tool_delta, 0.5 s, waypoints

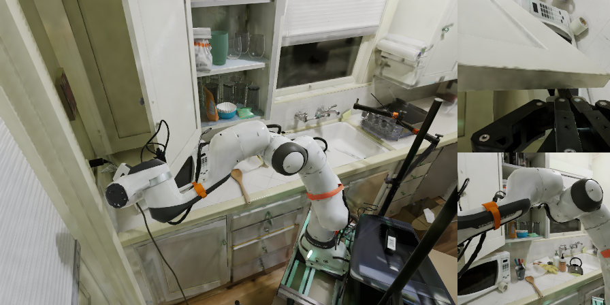R -279 697 770, 5 55 84, 24 81 -54, 0. Camera 1095, 0 60 80, 100 0 0

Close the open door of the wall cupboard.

R687540512476535495501
